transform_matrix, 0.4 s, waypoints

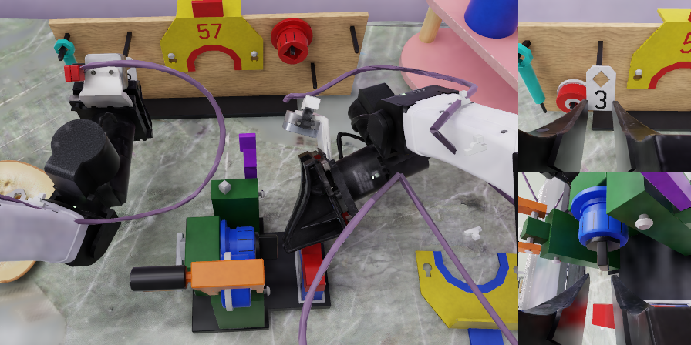R 262 -44 110, -35 90 -26, 67 5 -74, 23. L 477 190 153, 100 3 5, 3 -100 -1, 27. Camera 5 -10 706, 51 1 -86, 1 -100 -1
right matrix: 0.654 0.672 -0.348 0.262 0.429 0.049 0.902 -0.044 0.623 -0.739 -0.256 0.110; gripper: 0.023
left matrix: -0.055 0.026 0.998 0.477 -0.007 -1.000 0.025 0.190 0.998 -0.006 0.055 0.153; gripper: 0.027

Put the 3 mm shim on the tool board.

right matrix: 0.653 0.674 -0.345 0.262 0.428 0.047 0.903 -0.044 0.625 -0.737 -0.258 0.110; gripper: 0.024
left matrix: -0.068 0.035 0.997 0.480 0.005 -0.999 0.035 0.192 0.998 0.007 0.068 0.156; gripper: 0.016
